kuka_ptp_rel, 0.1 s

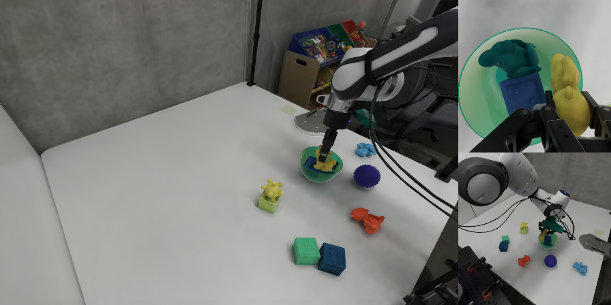R joints -15 48 10 -91 6 128 -43, 638 -34 123, -17 22 -96, -51 82 28, 34. Camera 297 532 639, 66 -37 -66, -48 -88 1

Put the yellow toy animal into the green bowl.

PTP_REL {A1 0.00, A2 0.27, A3 0.01, A4 0.13, A5 0.02, A6 0.08, A7 -0.01}
GRIP(0.1)
